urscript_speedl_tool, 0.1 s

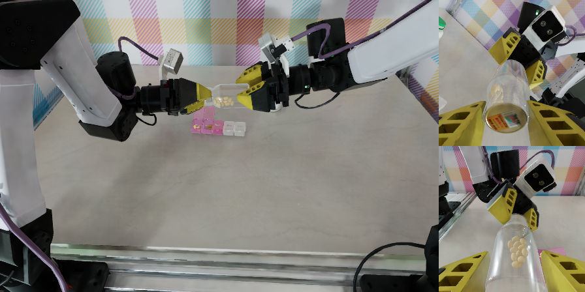R 42 306 489, -98 19 0, 0 0 100, 48. L -32 322 492, 100 -2 4, 1 -72 -70, 37. Camera 479, -1 69 72, 100 1 0

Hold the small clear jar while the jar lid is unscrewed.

speedl(in_tool([0.000, 0.000, 0.000, 0.00, 0.00, 0.00]), a=5) # right
rq_move(152) # right
speedl(in_tool([0.000, 0.000, 0.000, -0.03, 0.03, 0.93]), a=5) # left
rq_move(166) # left
